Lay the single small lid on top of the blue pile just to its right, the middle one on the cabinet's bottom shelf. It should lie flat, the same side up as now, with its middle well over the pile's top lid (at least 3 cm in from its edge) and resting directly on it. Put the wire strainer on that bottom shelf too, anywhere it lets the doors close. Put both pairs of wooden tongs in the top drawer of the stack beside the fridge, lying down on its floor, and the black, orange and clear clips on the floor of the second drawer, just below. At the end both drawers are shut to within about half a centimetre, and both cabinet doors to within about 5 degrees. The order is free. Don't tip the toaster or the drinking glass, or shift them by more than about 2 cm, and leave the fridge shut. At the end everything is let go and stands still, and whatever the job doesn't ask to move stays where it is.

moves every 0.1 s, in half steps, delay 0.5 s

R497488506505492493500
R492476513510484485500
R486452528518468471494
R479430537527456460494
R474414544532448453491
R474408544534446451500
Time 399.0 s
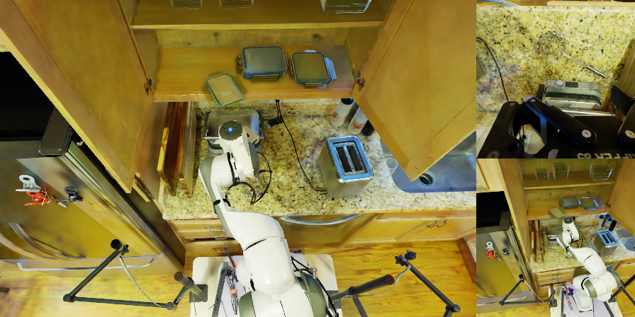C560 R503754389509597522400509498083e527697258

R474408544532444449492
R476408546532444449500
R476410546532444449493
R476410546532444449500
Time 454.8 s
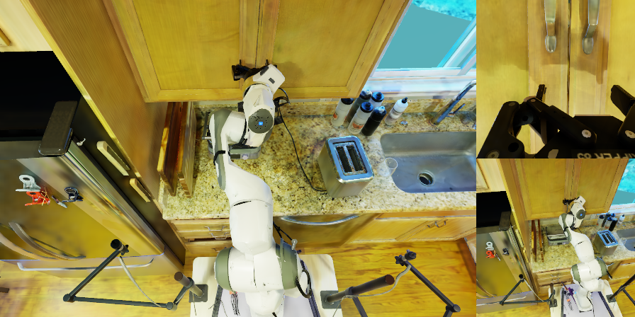C560 R515674451498525597400499499083e513692280

R508504513
R505502507
R504500501
R504498501
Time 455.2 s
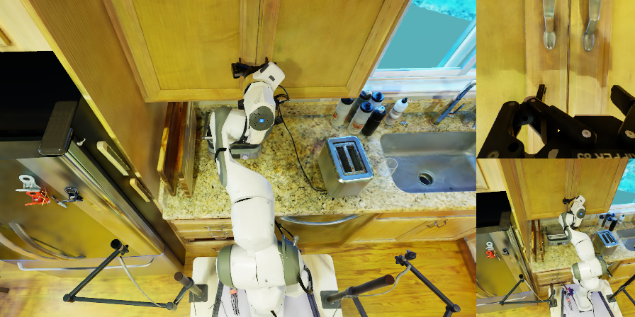C560 R515674452498525597400500498083e514692282

R504498501
R502502482
R501506462
R490526429496500503500
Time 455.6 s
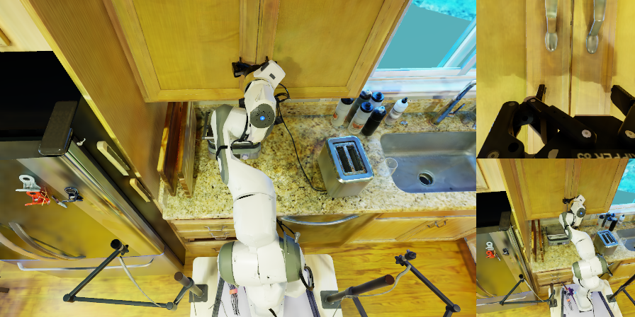C560 R515675454497525597400500497084e515692283

R482546397493498505500
R462592382483492508491
R447628376474488514491
R437658379466482517485
R434672386462480517492
R437678391460478515487
R440678397457478514493
R446680400453476508490
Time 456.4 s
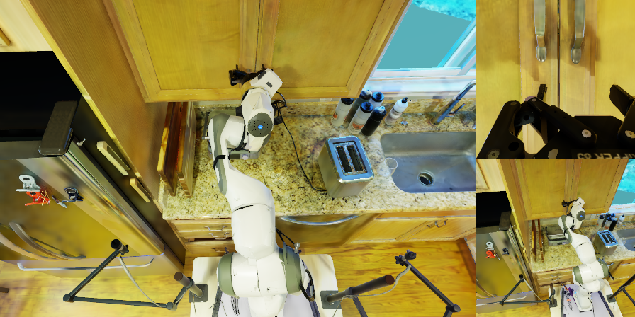C560 R510680446494528596400498495078e515693276

R451680404448474505500
R458682409445472499493
R460682413441470496500
R463682416440468492493
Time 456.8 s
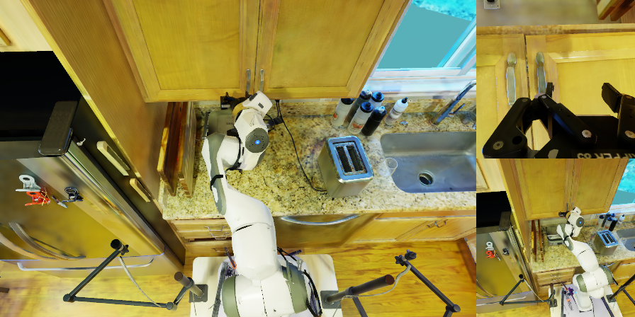C560 R497706432481547586402488485059e518695264

R461682420438468490495
R462682426438468488492
R462682428438468488500
R462680430436468488493
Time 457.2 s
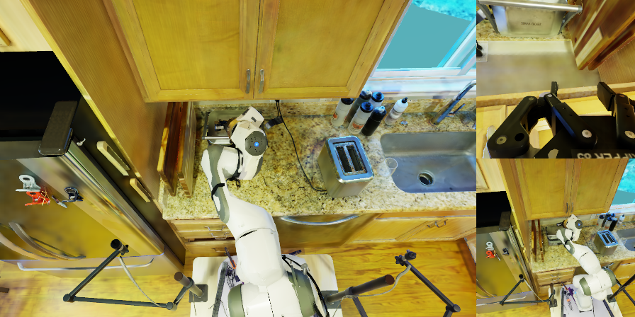C560 R489733421472569567404484476051e521695263

R461678433436468488500
R462672428440468486493
R462666426441468484500
R474658411450464474500
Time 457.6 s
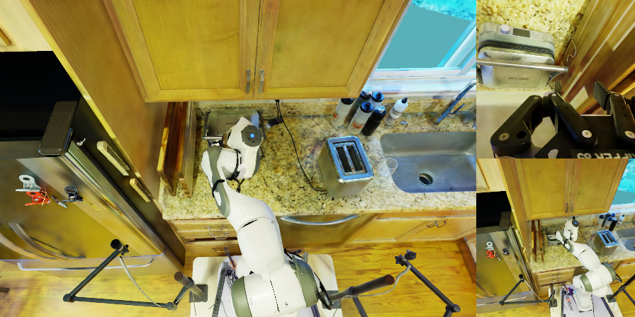C560 R483757412469585542407482468043e523693268

R482648397459462467500
R496636379470458460500
R508628364478458453500
R518624350483460448495
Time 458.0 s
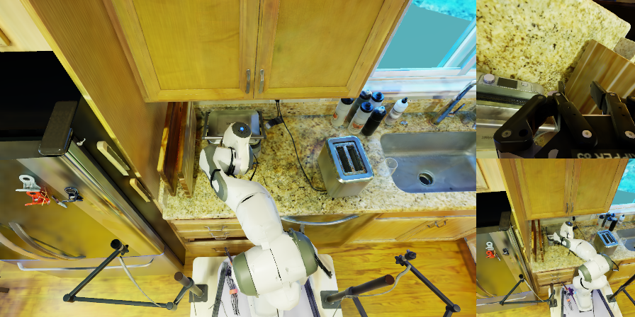C560 R478788401473596505411478459034e523690286

R526622345487460445495
R530624347491460445495
R533626352493460446500
R530628361495460448500
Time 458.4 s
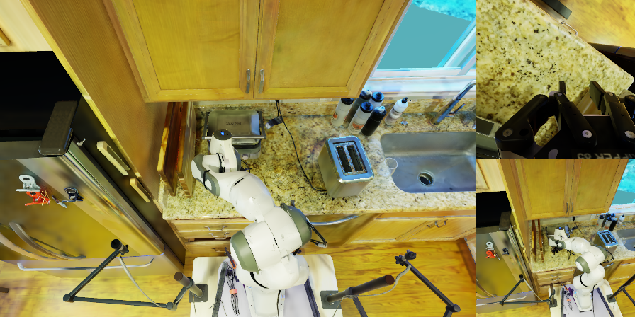C560 R475811387493599485419485443034e521690299

R525630370497460450500
R504624397507458459500
R487620419514458466500
R462608459527454476500
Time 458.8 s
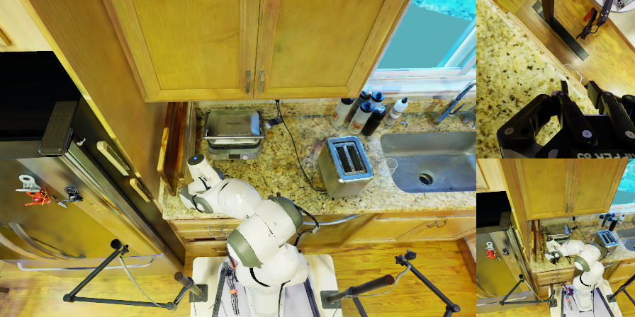C560 R477827368522596480432500427028e518692305

R440598492538452485500
R426590518545450492500
R419584531550450495500
R436568533546458496500
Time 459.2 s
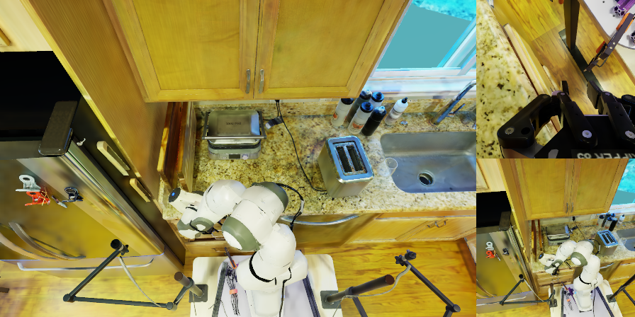C560 R478846350548587490455515412028e512696318

R452552531540466495500
R477528525527482494500
R497508523520492495500
R509494521514500496500
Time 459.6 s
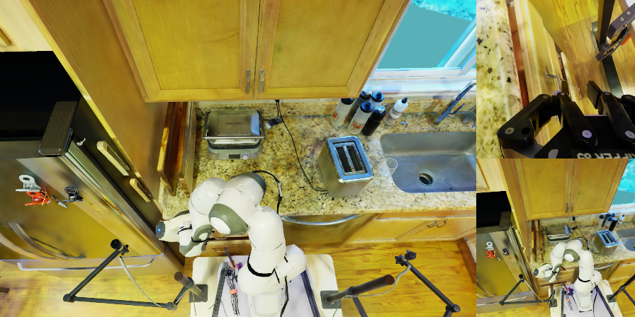C560 R467861348551583521484534407028e500706331

R517486518512502496500
R518484516510504497500
R520484511510502497500
R517486508508502497500
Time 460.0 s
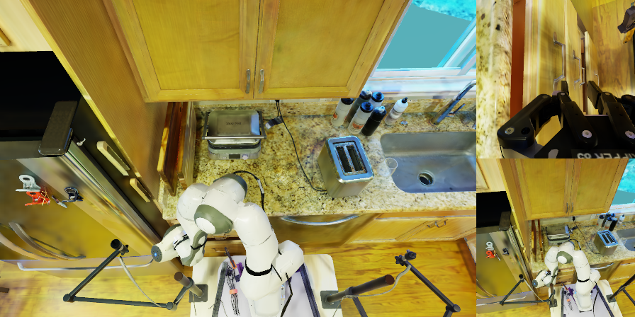C560 R457871350545578543501548412028e488716334

R513486504506500497500
R508488501
R506490499
R506492499
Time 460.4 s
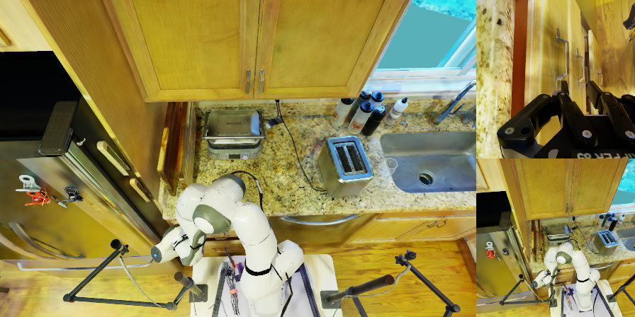C560 R458871352545577544501549413028e487717334

R506494499
R504498497
hold
R501502496
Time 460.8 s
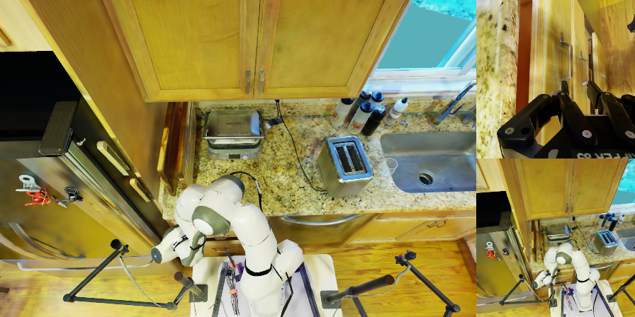C560 R459870352546575547502552415028e486717333

R499504496
R499502496
R500502498
R500502498
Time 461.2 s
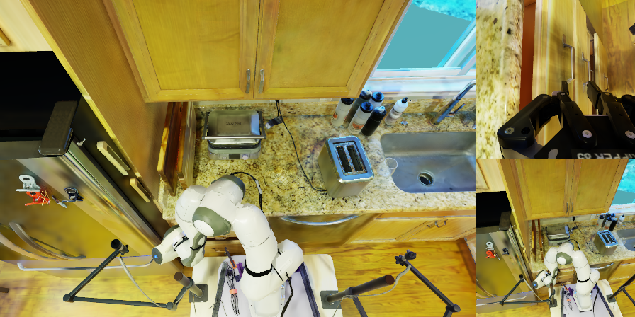C560 R459869353546575547502553415028e487716332

R500502498
R500502498
R498502498
R498502498
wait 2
R508520513
R516536528
R525552539498500500495
R528564545498498500495
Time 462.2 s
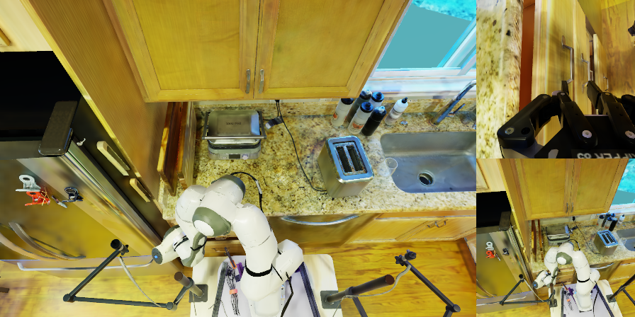C560 R460869353547575547502552415028e487716333

R525570535
R520570526
R514568516
R511564511
R507556507
R505550505
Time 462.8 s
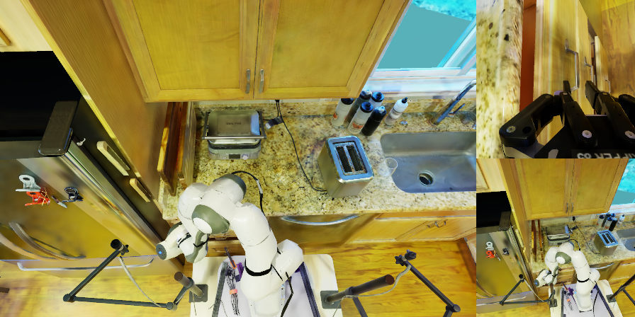C560 R464873357548575546501552414023e487718335

R499538504
R495528505
R491518511503498506481
R492512517503498506481
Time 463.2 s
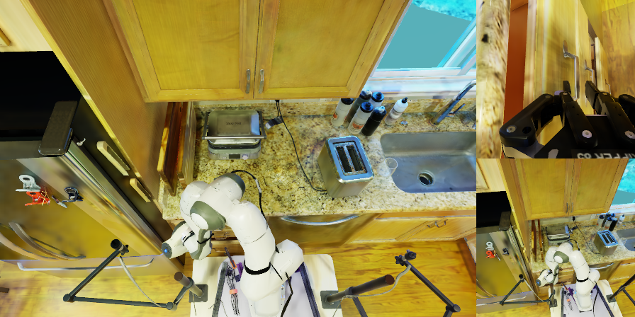C560 R468880359548575545502551414023e485722339

R492510515503498504481
R493514507501496504490
R493514493501496504491
R494514483501496504491
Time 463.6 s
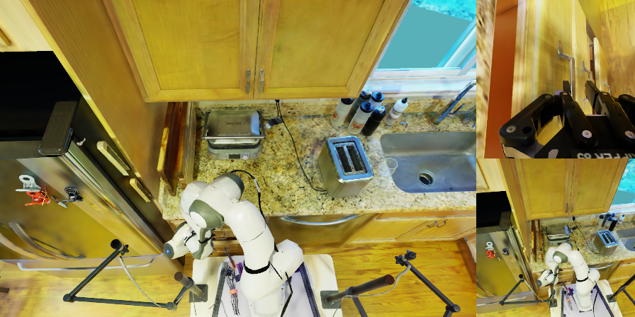C560 R469883359548575545501551414021e484725340

R493514465501496504491
R495514446
R494514428
R495514416
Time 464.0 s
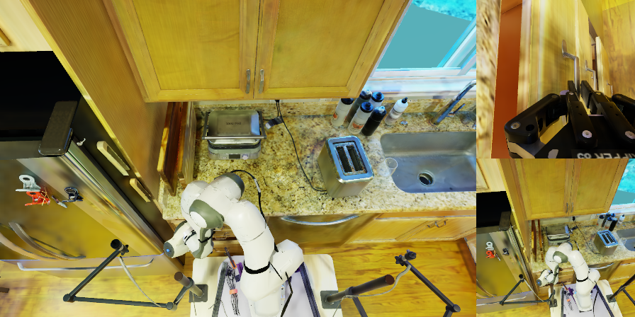C560 R469883361548575546501552414010e484725340

R494514428
R495514444
R493514463
R493514475
R493514481
R493514481
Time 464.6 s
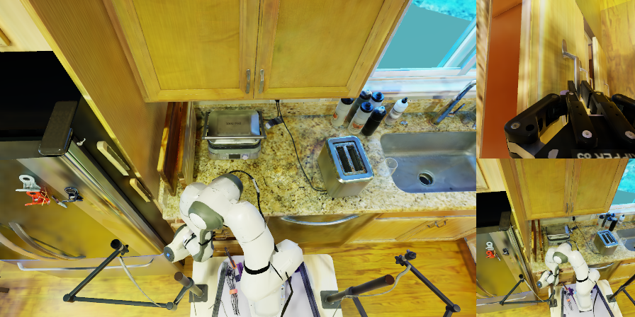C560 R469883355547575546501552415010e483724339

R493514481
R493514481
R494514483500500502514
R494514485
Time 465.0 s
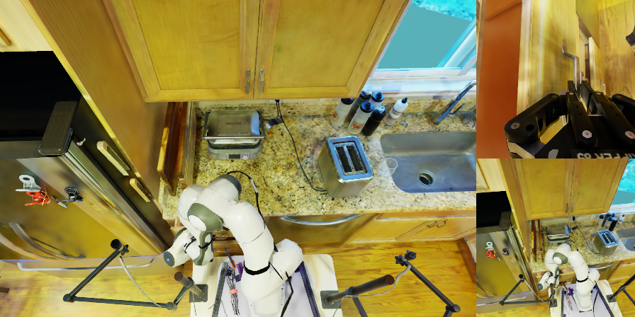C560 R469883352547575546501552415010e482724338

R492512485500500502512
R493508495
R490488497
R485472494
R473452496500496502500
R463432497499494506500
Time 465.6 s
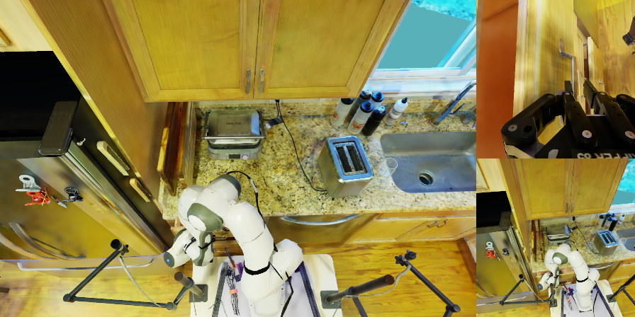C560 R469884350547575546501552414024e482725338

R446414503497490510514
R439402512498488514514
R436402517496486519520
R434408517497482521512
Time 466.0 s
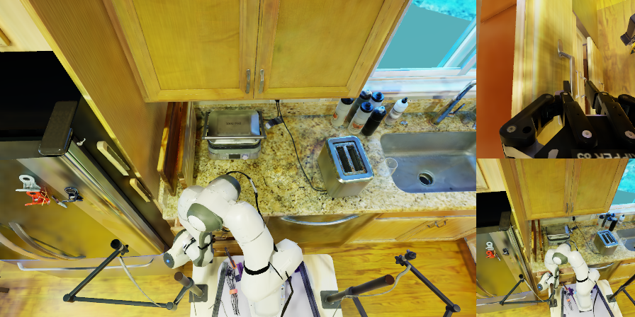C560 R469883350547575546500552415022e482724337

R431426527497480525508
R428444534499478526500
R427466542499478526500
R427482544501478526500
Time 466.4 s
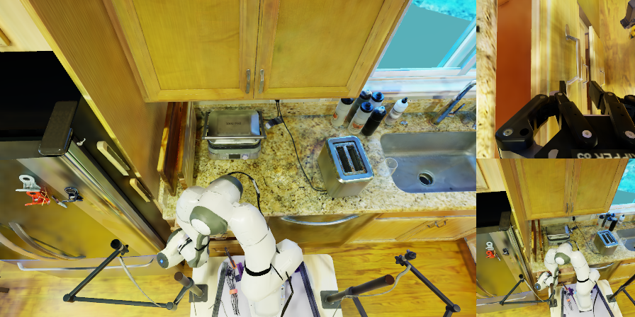C560 R459874349540578548499552415034e485718333

R447506543501484520500
R461522543502490514500
R477538541501494508500
R481550539
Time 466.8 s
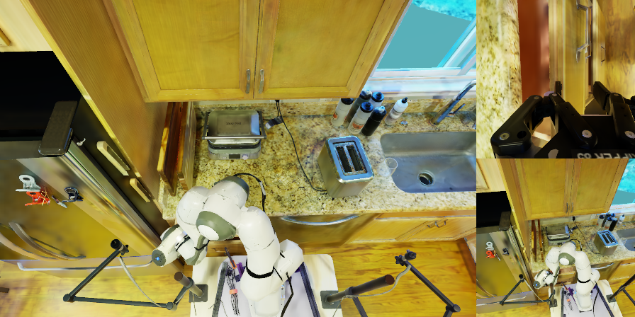C560 R445865350525584549499551414044e490710328

R484550534
R484544530
R484532504489496506500
R483532476477494511500
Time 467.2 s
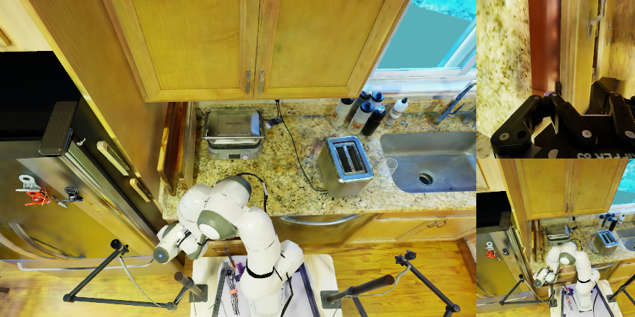C560 R438865354513585551501551414044e491710329

R481530448464492517500
R479530420452488520500
R480528392448486519500
R481528369446484515500
